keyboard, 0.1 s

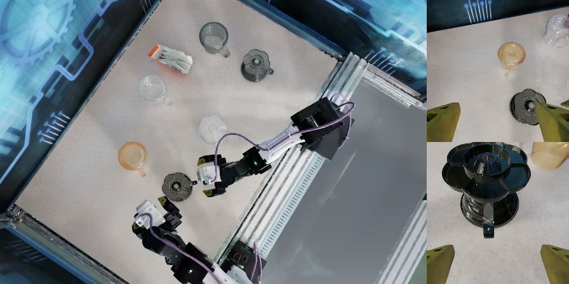R -20 1341 83, -78 61 -14, -21 -5 98, 87. L -170 1124 -27, -50 65 56, 74 -1 67, 76. Camera 1394, 1 99 15, 100 -1 0

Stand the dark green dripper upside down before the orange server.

R> d2 r7 z7 L> z17
